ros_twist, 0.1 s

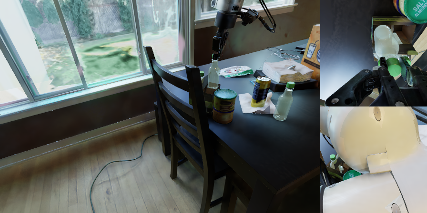R 672 -128 253, 13 10 -99, -53 85 2, 25. Camera 98 393 491, 78 -33 -54, -43 -90 -9

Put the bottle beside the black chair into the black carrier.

twist: {linear: {x: -0.001, y: -0.003, z: -0.106}, angular: {x: 0.00, y: 0.00, z: 0.00}}
gripper: {position: 0.000}
